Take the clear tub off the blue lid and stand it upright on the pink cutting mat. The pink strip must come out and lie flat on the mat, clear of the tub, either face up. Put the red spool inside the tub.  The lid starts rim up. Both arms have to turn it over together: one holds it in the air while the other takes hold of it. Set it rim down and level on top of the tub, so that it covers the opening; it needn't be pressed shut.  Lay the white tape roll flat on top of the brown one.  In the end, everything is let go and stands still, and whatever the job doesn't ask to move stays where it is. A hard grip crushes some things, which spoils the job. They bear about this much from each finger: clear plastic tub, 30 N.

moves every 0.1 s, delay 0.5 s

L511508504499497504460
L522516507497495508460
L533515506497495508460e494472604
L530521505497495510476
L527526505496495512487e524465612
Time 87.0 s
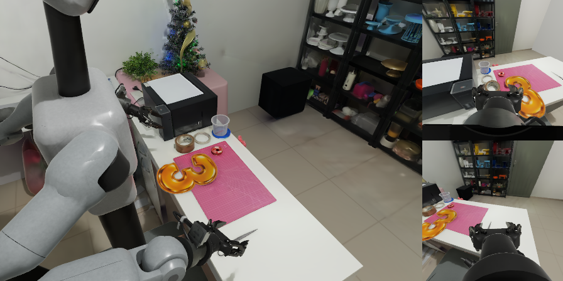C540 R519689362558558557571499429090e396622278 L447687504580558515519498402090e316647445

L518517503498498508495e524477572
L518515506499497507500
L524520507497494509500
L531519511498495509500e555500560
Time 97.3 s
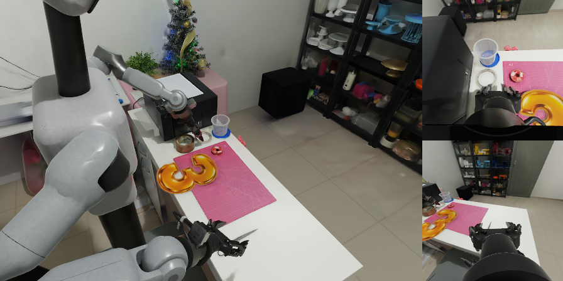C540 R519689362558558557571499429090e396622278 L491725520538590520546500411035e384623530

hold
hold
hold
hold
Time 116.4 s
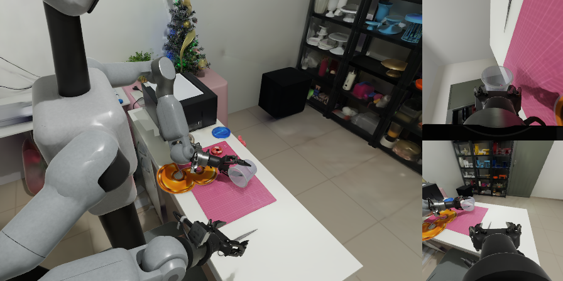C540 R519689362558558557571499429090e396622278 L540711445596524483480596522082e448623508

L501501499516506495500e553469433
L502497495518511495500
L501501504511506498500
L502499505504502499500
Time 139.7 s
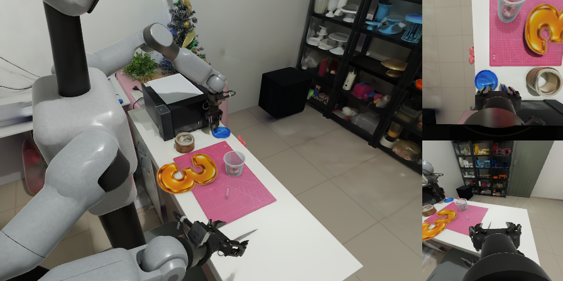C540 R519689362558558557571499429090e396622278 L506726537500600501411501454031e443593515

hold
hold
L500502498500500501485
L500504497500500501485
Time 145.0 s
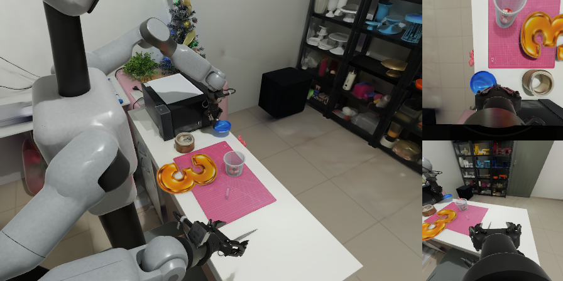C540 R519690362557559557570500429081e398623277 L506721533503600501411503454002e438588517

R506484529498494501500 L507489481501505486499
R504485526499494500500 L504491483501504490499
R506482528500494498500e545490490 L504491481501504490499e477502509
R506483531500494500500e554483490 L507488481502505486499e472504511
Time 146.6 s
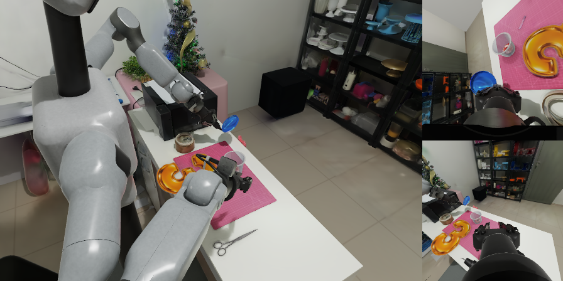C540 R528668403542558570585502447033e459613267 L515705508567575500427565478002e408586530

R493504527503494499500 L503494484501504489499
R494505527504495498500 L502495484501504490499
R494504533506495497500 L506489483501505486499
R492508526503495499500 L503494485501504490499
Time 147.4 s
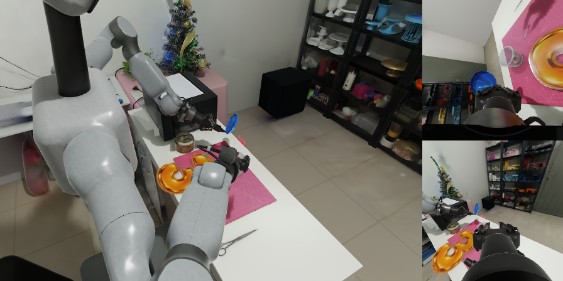C540 R528665426536543583591503459033e487602278 L520697496589546493454588490002e405595532

R490509531508494497500 L507489486502504486499
R491512526505495498500 L504496486502504490499
R490511523504496498500 L504495490502503491499
R493506522505496497500 L505493491502503491499
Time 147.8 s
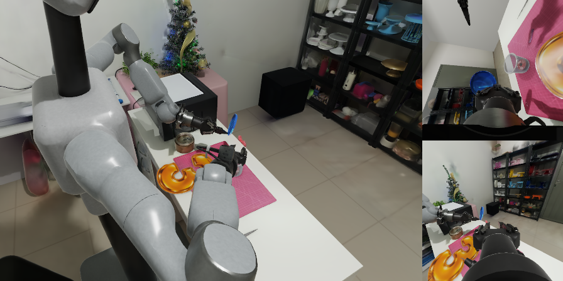C540 R526667437532535588594503465033e500599288 L521695489594532488467594493002e406601532

R492507520505496498500 L504495490501503492499
R494506517504497499500 L504496493501502493499
R495506513503498499500 L503497495501501495499
R497503511503498499500 L502497496501501496499
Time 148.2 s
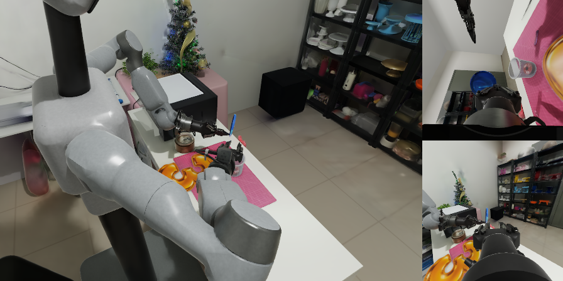C540 R523668447528525593596502471033e510600300 L523691484597516484483598496002e409607531

R497503509 L502497496501501496499
R498502508501499499500 L502498497501501497499
R497501507502499499500e501510503 L502498497501501498499
R498501507502498499500e500512502 L502497498500501497499
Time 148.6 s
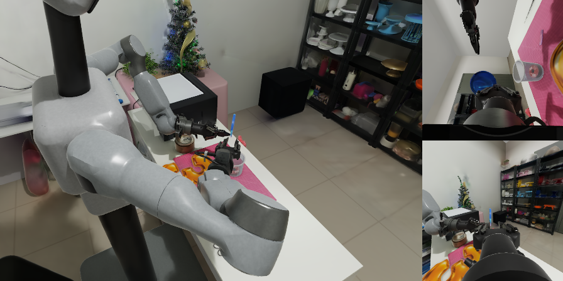C540 R521670454525519595597501475033e515603307 L524689480598507480492600498002e412611530

R498502506502499499500 L502497497500501497499e498507499
R500502504 L501499498
R498501503
hold
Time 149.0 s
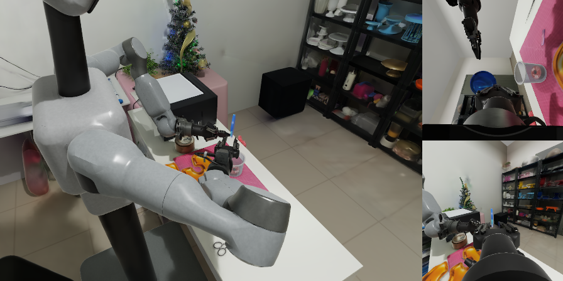C540 R521671457523516596597501476033e517605311 L524688478598503479496600499002e413613529

hold
hold
R501501505
R502501508
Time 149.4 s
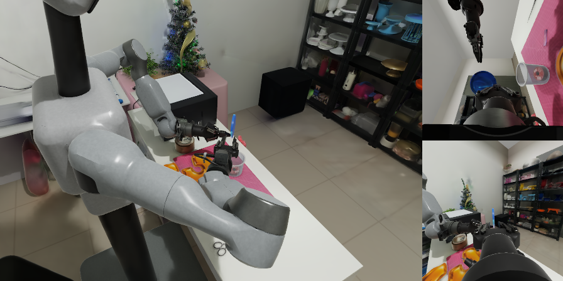C540 R520672458522514596597500477033e517608312 L525687477598501478499600499002e413614529

R502502512
R502503514
R501502511e501509505
R501502509e500510502
R502502507
R502503506
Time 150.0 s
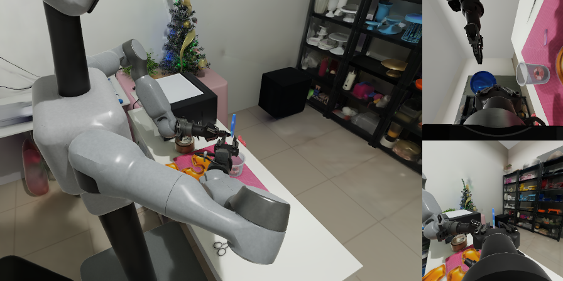C540 R521672461523514596597500477033e518609314 L525687477598501478499600499002e412614529

R500502507
R501502505
R501502505
R501502506
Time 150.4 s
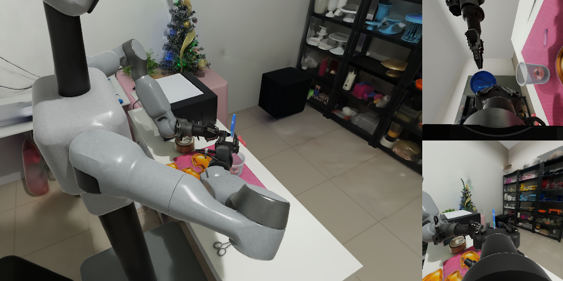C540 R522672465523514596597500477033e519611317 L525687478598501478499600499002e412614529

R500502505e499506500
R500501502e498505498
hold
R501501498
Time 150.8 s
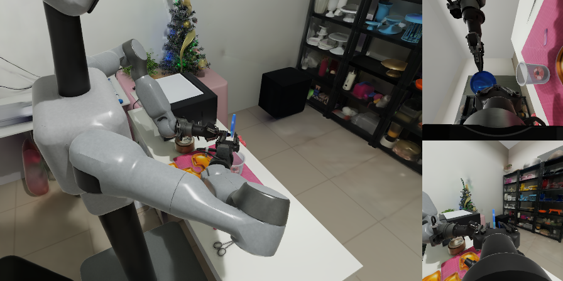C540 R522673467522514596597500477033e520612319 L525687478598501478499600499002e412614529

hold
hold
hold
R500501500500500500467
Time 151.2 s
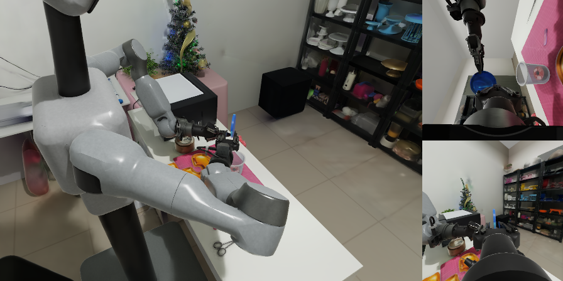C540 R522673469522514597597500477033e520613319 L525687478598501478499600499002e412614529

R500500500500500500467
R500500500500500500478
R500500500500499500494
R500500500500500500494
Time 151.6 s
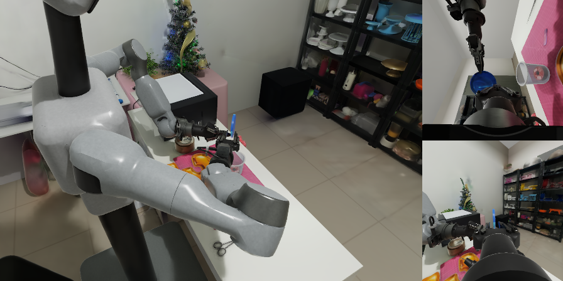C540 R522673468523514596597500477033e520613319 L525687478598501478499600499002e412614529

R500499500500500500494
hold
hold
hold
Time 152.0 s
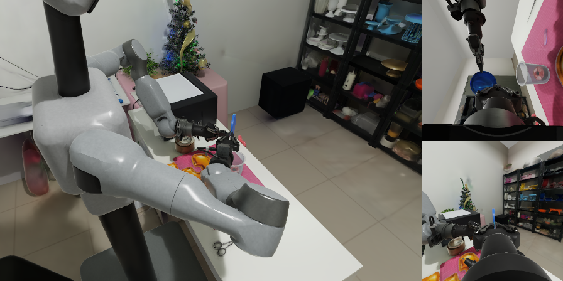C540 R522673468522514596597500478007e520613319 L525687477598501478499600499002e412614529

hold
L500500500500500499523
L499500500500500499523
L496501500500500500518
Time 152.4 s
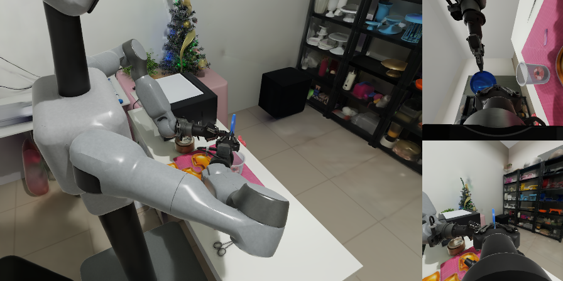C540 R522673468522514596597500477007e520613319 L525687477598500478499600499002e412614529

L494499500500501500505
R501504499499500495494 L485499502
R501508497498499491494 L478499504
R501514496496499486494 L473499504
R501516495496499483494 L473498504
R500516495496498482494e500507503 L478498503e478500503
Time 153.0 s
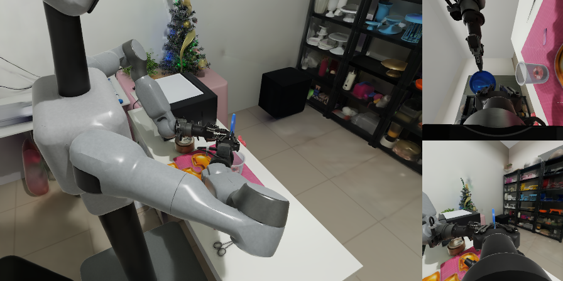C540 R522673468522514597597500478007e520613319 L524688478598500478499600499023e411614530

R500518495495498482494 L483499502e481502502
R502517494495499481494 L491500499
R500517495495499481494 L497500498
R500517495496499482494 L499499497
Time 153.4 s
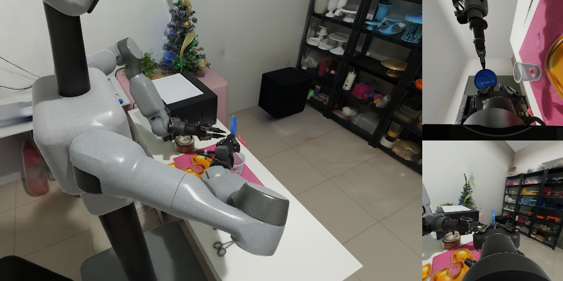C540 R523676467524513596596481479007e520614320 L514688481598500478499600499023e405613531

R499517495496498482494 L499499498
R500518495495498482494 L500499498
R500517495495499482494 L500499498
R500516495496499481494
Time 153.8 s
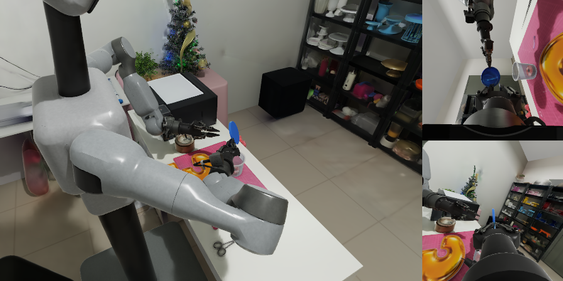C540 R524682464525513596587454483007e520616321 L510688482598501478499600499023e399613532

R499516495496498481494
R500517495495498482494
R500516495495498482494
R499516496495498481494
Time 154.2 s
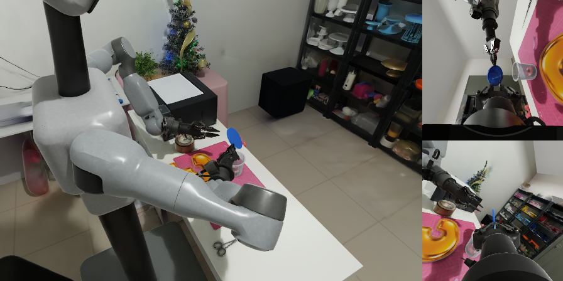C540 R524687462527512595572431488007e521617324 L510687482598500478499600499023e399613532

R499517496496498481494
R499519497496498482494
R499520498495499483494
R497513500497499489494
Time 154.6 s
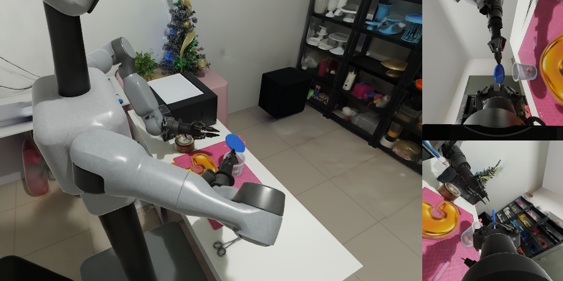C540 R525693460528511595551414495007e522619327 L510687481597500478500600499023e399613532

R496511501497499492494
R498511500497499491494
R498511501498499492494e499508504
R498510501498499493494e498508503
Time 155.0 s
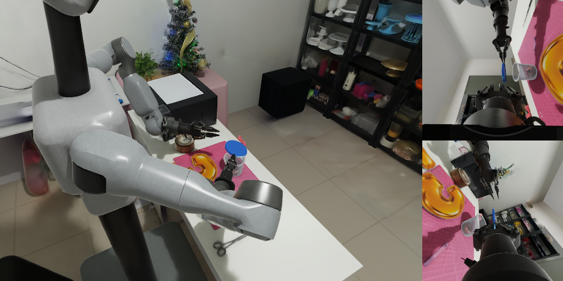C540 R526699458530510595526404502007e522622331 L510687481597500478500600499023e399613532

R499507501498499495494
R499505501499499495494
R499506501499500494494
R498508501498500494494
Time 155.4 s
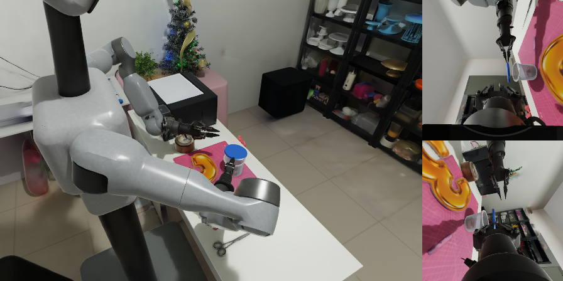C540 R525703458530510595515401506007e522624334 L510687481597500478500600499023e400613532

R497506501499499496494
R498503501
R499502500
R498501500
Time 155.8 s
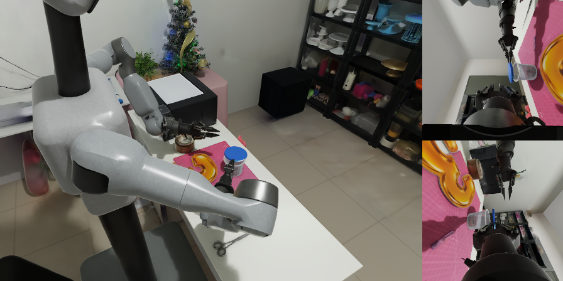C540 R525705458531510594507401508007e522626335 L510687481597500478500600499023e400613532

R498500501
hold
hold
hold
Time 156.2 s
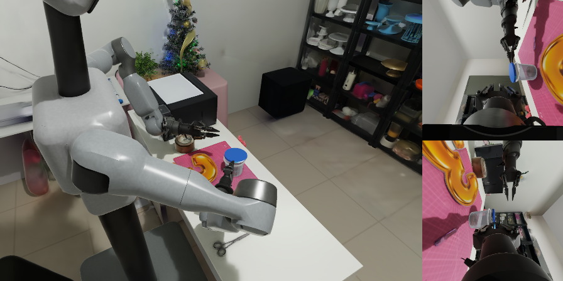C540 R525707459531510594504401510007e522627336 L510687481597500478500600499023e400613532

hold
R498502500
R497504500
R497506500
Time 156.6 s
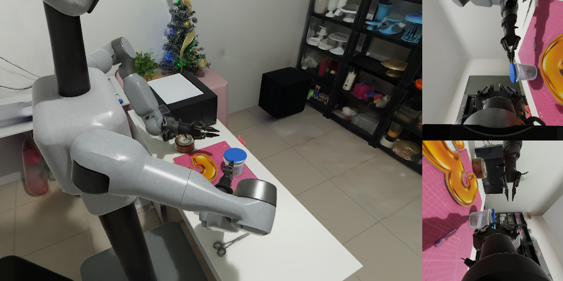C540 R525707459531510595504401509007e522627337 L510687481597500478500600499023e400613532

R499507501
R500505501
R500502500
R500500499
R500500497
R499500495
R500500496
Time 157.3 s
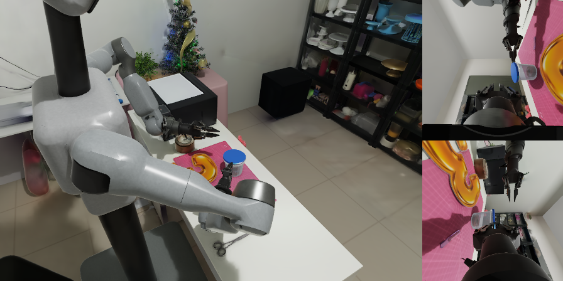C540 R524710459531510595503401510007e521629338 L510687481597500478500600499023e400613532

R500501497
hold
hold
R500500499500500500514
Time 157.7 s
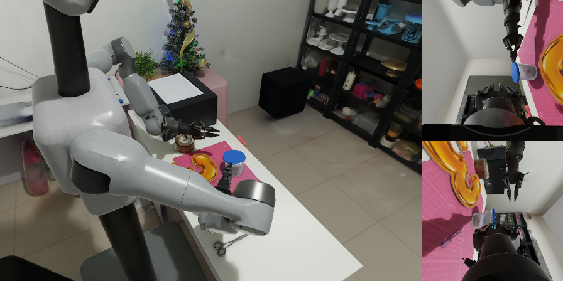C540 R524710458531510595503400509007e521629338 L510687481597500478500600499023e400613532

R500500499500500500506
hold
hold
hold
hold
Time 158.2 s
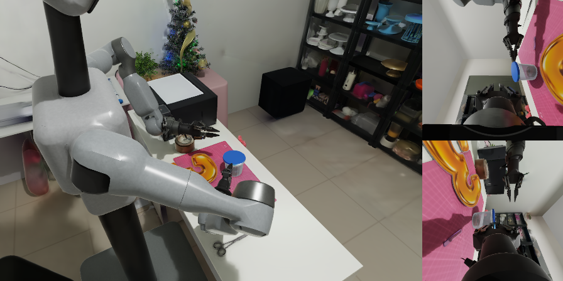C540 R523710458531510595503400509008e521629337 L510687481597500478500600499023e400613532

R499500499
R499500498
R499500497
R499500496
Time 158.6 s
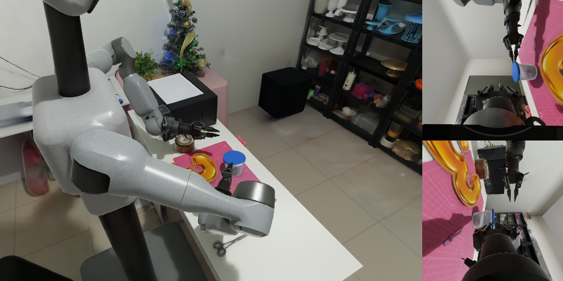C540 R523710457531510595503400509013e521629337 L510687481597500478500600499023e400613532

R498500494
R498500493
R498500489
R497499485
R495495479
R494491475
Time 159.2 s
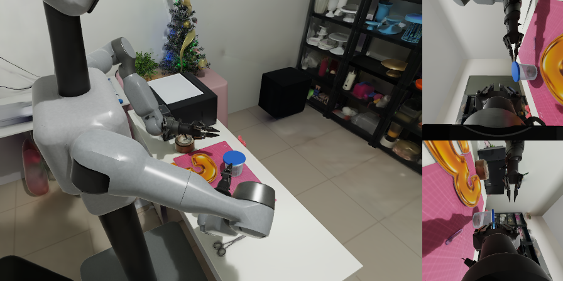C540 R523710456530510595503400509013e521629336 L510687481597500478500600499023e400613532

R498493483
R499487485
R497478484
R498474485
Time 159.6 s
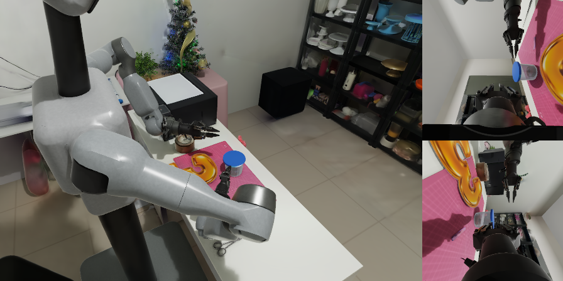C540 R520709450530510595503400509013e521628332 L510687481597500478500600499023e400613532

R501474489
R502483495
R503493498
R502499500
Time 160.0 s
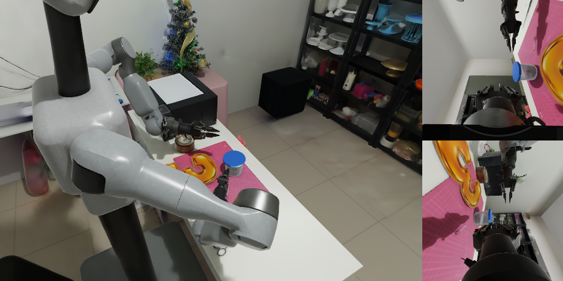C540 R518704444530510595504400509013e520623326 L510687481597500478500600499023e400613532

hold
Re498500496
Re498501495
hold
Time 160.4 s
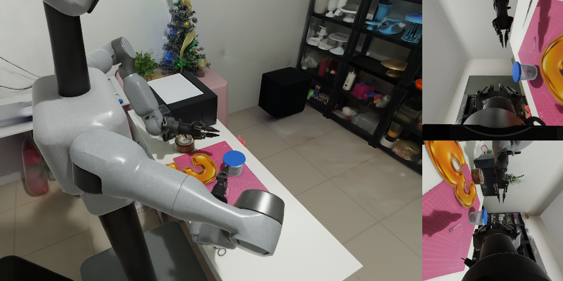C540 R518698441530510595504400509013e520618321 L510687481597500478500600499023e400613532

hold
hold
hold
hold
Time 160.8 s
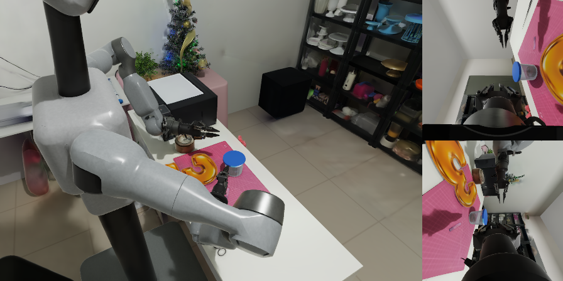C540 R518697441531510595503401510013e520618320 L510687481597500478500600499023e400613532

hold
hold
hold
hold
hold
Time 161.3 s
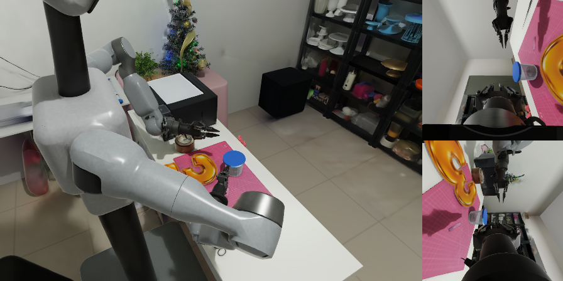C540 R518697441531510595503401509013e519618320 L510687481597500478500600499023e400613532

hold
hold
hold
hold
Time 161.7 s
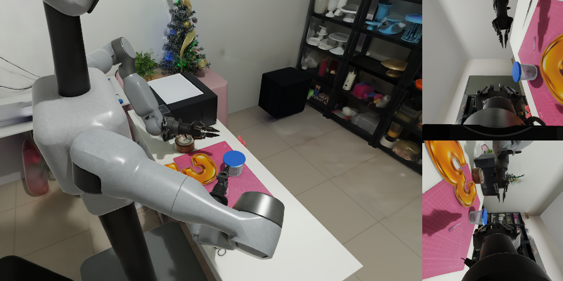C540 R518697441531510595503401510013e519618320 L510687481597500478500600499023e400613532

done
